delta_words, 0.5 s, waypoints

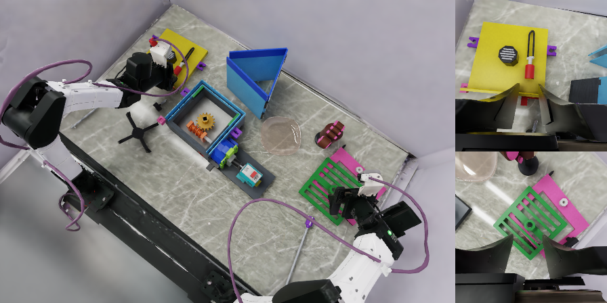R 361 797 59, -5 71 70, 100 2 5, 69. L -215 823 507, 42 54 73, 88 -3 -48, 44. Camera 883, 0 97 25, 100 0 0

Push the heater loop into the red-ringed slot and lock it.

R open 1 L right 16 down 6 away 24 tipaway 2 cw 1 open 1
